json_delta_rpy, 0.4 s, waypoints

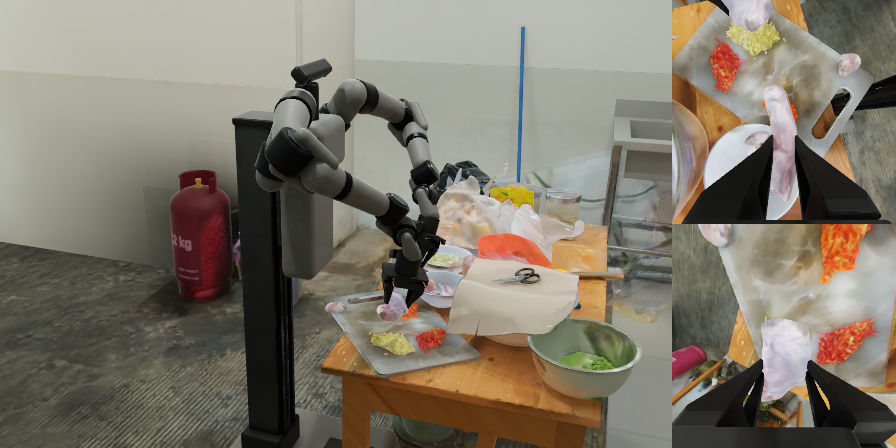R 330 -188 102, -21 -2 -98, 88 43 -20, 46. L 320 18 114, -13 -49 -86, -97 26 0, 23. Base. Camera 738 -1677 865, -33 88 -34, 94 35 0

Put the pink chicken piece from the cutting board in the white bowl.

{"right": {"position": {"x": -38.8, "y": 37.0, "z": -6.7}, "rotation": {"roll": -2.0, "pitch": -7.1, "yaw": 6.8}, "grip": 0.45}, "left": {"position": {"x": 35.2, "y": 30.0, "z": -5.8}, "rotation": {"roll": 0.0, "pitch": -0.2, "yaw": 10.1}, "grip": 0.20}, "base": {"forward": -0.1, "left": 0.0, "turn_left": 0.0}}
